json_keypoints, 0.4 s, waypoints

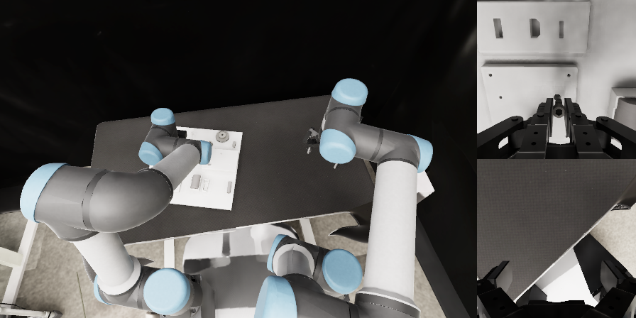R 323 -254 306, -2 0 -100, -68 -73 1, 85. L 475 263 59, -16 5 -99, -23 -97 -1, 11. Camera -118 43 1085, 51 -3 -86, -10 -99 -2
{"right": {"points": [325.0, -253.9, 426.4, 358.8, -215.9, 305.7, 287.5, -292.9, 307.1]}, "left": {"points": [494.3, 257.0, 177.8, 471.6, 247.6, 59.3, 478.7, 278.2, 59.7]}}

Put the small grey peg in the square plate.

{"left": {"points": [493.3, 258.3, 174.8, 471.5, 255.2, 56.4, 476.1, 274.7, 56.8]}}
